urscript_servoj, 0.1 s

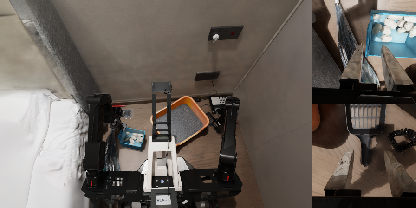R joints -23 141 -77 -29 26 -43, 349 -477 107, 27 14 -95, 50 -87 1, 46. L joints -12 113 -37 -36 7 8, 283 271 223, 14 -1 -99, -25 -97 -2, 30. Camera -161 28 1447, 45 -1 -89, -3 -100 0
servoj([-0.4089, 2.4561, -1.3378, -0.5101, 0.4596, -0.7440]) # right
rq_move(140) # right
servoj([-0.2068, 1.9718, -0.6525, -0.6319, 0.1264, 0.1396]) # left
rq_move(180) # left

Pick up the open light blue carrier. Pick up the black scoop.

halt
